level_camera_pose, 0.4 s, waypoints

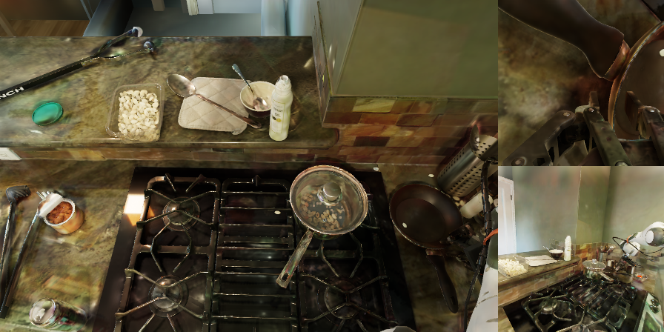R 528 837 282, -24 89 40, -41 -46 78, 32. Camera 875, -1 84 54, 100 1 0
R632709320476589540459454578032

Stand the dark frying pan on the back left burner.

R634711323478588542459453578000
